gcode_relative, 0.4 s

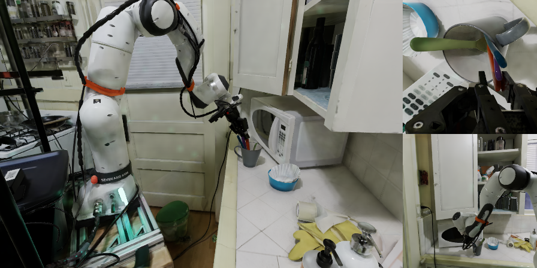R 602 2 130, 27 -52 -81, 9 85 -52, 24. Camera -9 -688 500, 44 82 -36, 88 -48 -3

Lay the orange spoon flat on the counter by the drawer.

G91 G1 X-0.2 Y0.5 Z0.6 A-0.1 B-0.2 C0.0 S23.2
